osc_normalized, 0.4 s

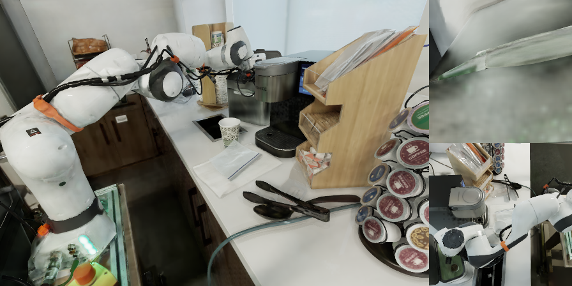R 829 302 416, 37 -4 -93, -5 100 -6, 26. Camera 199 -551 762, 34 80 -49, 90 -43 -10

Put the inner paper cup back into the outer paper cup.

[-0.001, 0.016, -0.042, -0.003, 0.001, 0.001, 0.41]
